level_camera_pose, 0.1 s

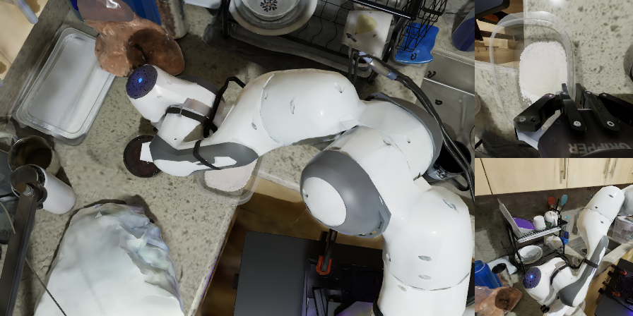R -77 1175 342, 28 96 -9, -92 29 26, 21. Camera 1211, 0 97 26, 100 0 0
R481794336528596491408529526021

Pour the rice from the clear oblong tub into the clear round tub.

R481794335526596492407527526000
